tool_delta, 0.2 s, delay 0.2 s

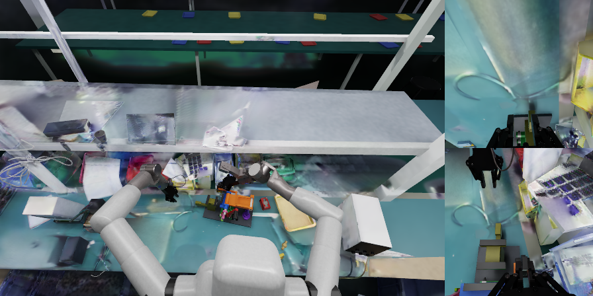R -1 992 556, -69 71 15, 20 -1 98, 7. L -253 1085 521, 32 94 -7, 21 0 98, 24. Camera 1192, 1 77 63, 100 -1 0

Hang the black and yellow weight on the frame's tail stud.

R496500503500500500493 L500500500500500500501
